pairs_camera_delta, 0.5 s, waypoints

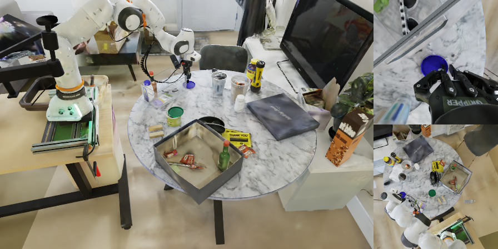R 1 -305 1629, -1 74 67, -25 -65 71, 20. Camera 907, -1 -73 -68

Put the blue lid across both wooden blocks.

position x=+3 y=-4 z=+3 rotation rx=+0.4 ry=+0.3 rz=-0.3 grip=-20
